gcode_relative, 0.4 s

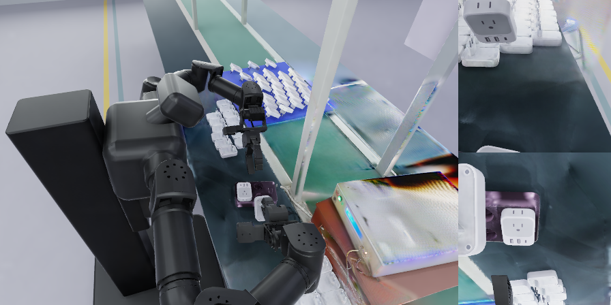R 298 -173 200, 14 78 -62, 13 60 79, 14. L 320 -18 176, -12 -81 -57, 0 58 -82, 106. Camera 22 -679 1002, 20 69 -70, 96 -28 0

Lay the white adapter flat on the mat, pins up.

T1 G91 G1 X-8.6 Y-15.1 Z-11.4 A-8.0 B-0.3 C0.5 S0.0
T2 G91 G1 X-3.2 Y3.8 Z-8.8 A6.6 B-1.8 C-1.3 S104.7
